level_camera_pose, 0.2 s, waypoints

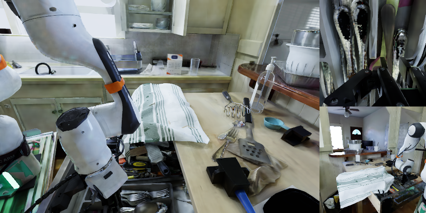R -108 513 288, 20 98 1, -5 0 100, 26. Camera 370, 2 45 89, 100 -4 0
R473628322520598501495500600026

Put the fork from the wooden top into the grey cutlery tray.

hold
